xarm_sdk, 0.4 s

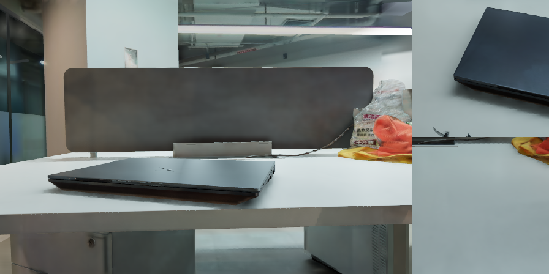R 241 -303 119, 98 -3 -21, -4 -100 -3, 88. L 251 267 103, 96 -8 -28, -6 -100 7, 7. Camera -36 -10 97, 100 2 -2, 2 -100 -1
right.set_servo_cartesian([241.5, -303.2, 119.1, -172.6, -78.0, -9.3])
right.set_gripper_position(850)
left.set_servo_cartesian([251.0, 267.3, 103.5, 167.0, -73.0, 8.8])
left.set_gripper_position(70)

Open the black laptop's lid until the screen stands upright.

left.set_servo_cartesian([247.0, 189.9, 110.6, 175.9, -73.9, -9.2])
left.set_gripper_position(0)
